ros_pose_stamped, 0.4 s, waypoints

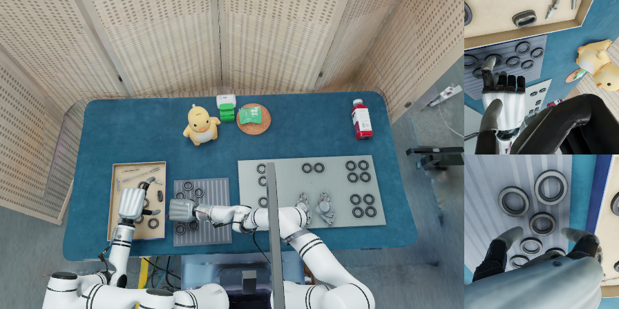R 313 226 35, 21 -2 -98, 10 100 1, 55, tips 24 92 124, 19 137 143, -2 80 88, -16 86 79, -35 85 78. L 360 317 178, 40 -61 -68, 90 12 42, 102, tips -9 63 143, -4 154 153, 10 74 84, 22 85 73, 39 88 65. Camera 58 49 1342, 36 -2 -93, -4 -100 0
right_pose: {position: {x: 0.3134, y: 0.2264, z: 0.0351}, orientation: {x: 0.050, y: 0.993, z: -0.002, w: 0.104}}
right_gripper: {position: 0.0548}
right_thumb: {thumb_x: 0.0238, thumb_y: 0.0918, thumb_z: 0.1238}
right_index: {index_x: 0.0193, index_y: 0.1367, index_z: 0.1429}
right_middle: {middle_x: -0.0021, middle_y: 0.0802, middle_z: 0.0883}
right_ring: {ring_x: -0.0159, ring_y: 0.0864, ring_z: 0.0789}
right_little: {little_x: -0.0350, little_y: 0.0854, little_z: 0.0776}
left_pose: {position: {x: 0.3597, y: 0.3166, z: 0.1779}, orientation: {x: 0.659, y: 0.637, z: -0.075, w: 0.392}}
left_gripper: {position: 0.1019}
left_thumb: {thumb_x: -0.0091, thumb_y: 0.0633, thumb_z: 0.1434}
left_index: {index_x: -0.0040, index_y: 0.1540, index_z: 0.1531}
left_middle: {middle_x: 0.0104, middle_y: 0.0735, middle_z: 0.0836}
left_ring: {ring_x: 0.0217, ring_y: 0.0853, ring_z: 0.0730}
left_little: {little_x: 0.0386, little_y: 0.0879, little_z: 0.0654}

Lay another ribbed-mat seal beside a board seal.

right_pose: {position: {x: 0.3145, y: 0.2263, z: 0.0183}, orientation: {x: 0.047, y: 0.993, z: -0.003, w: 0.107}}
right_gripper: {position: 0.0604}
right_thumb: {thumb_x: 0.0237, thumb_y: 0.0925, thumb_z: 0.1230}
right_index: {index_x: 0.0193, index_y: 0.1366, index_z: 0.1428}
left_gripper: {position: 0.1020}
left_thumb: {thumb_x: -0.0091, thumb_y: 0.0632, thumb_z: 0.1435}
